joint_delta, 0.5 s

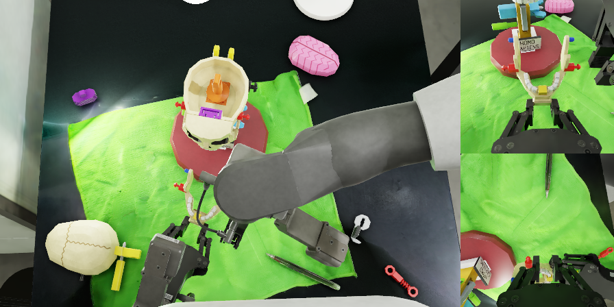R joints 90 17 -112 -113 -43 -51 51, 246 4 114, 0 7 -100, -92 40 3, 17. L joints -15 53 99 -120 -32 -13 60, 250 71 62, 83 -35 -44, -39 -92 -1, 24. Camera 105 19 891, 30 -1 -95, -3 -100 0

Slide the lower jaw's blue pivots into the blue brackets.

R514521465481511516500499 L505501495500501502498476
